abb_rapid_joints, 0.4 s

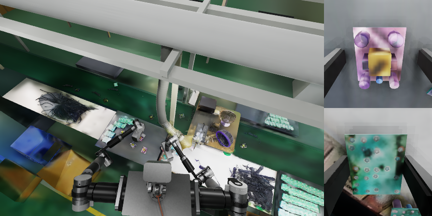R joints 125 -101 -125 -79 13 114 105, 364 -40 23, -1 0 -100, -91 -42 0, 42. L joints -123 -82 143 -95 -32 108 51, 502 210 77, 0 0 -100, -95 32 0, 60. Camera -94 -28 1434, 57 3 -82, 5 -100 0
T_ROB_R: MoveAbsJ [125.0,-100.8,-125.1,-79.5,13.3,113.5,105.3], vmax, fine, tool0;
T_ROB_R: g_MoveTo 41.6;
T_ROB_L: MoveAbsJ [-122.9,-82.2,143.1,-94.6,-32.0,107.8,51.5], vmax, fine, tool0;
T_ROB_L: g_MoveTo 60.5;

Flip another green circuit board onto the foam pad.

T_ROB_R: MoveAbsJ [121.3,-94.4,-124.6,-94.0,21.3,107.9,102.0], vmax, fine, tool0;
T_ROB_R: g_MoveTo 30.2;
T_ROB_L: MoveAbsJ [-120.6,-80.1,133.3,-100.9,-42.7,106.6,54.3], vmax, fine, tool0;
T_ROB_L: g_MoveTo 78.7;
